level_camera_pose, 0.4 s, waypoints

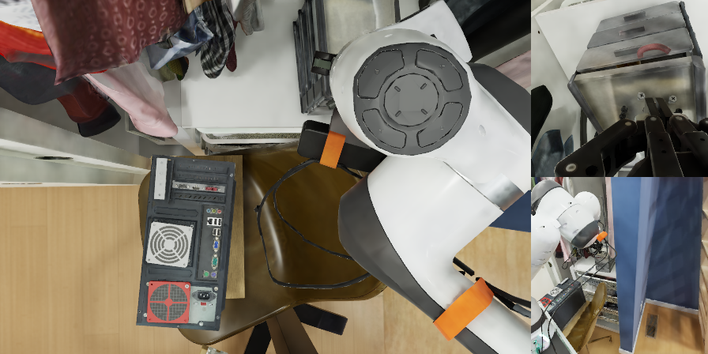R 177 552 168, 20 92 34, -97 13 22, 6. Camera 731, 8 100 2, 100 -8 0
R544638292520592534403513522006

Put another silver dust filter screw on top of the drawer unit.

R544638292521592533404514522000
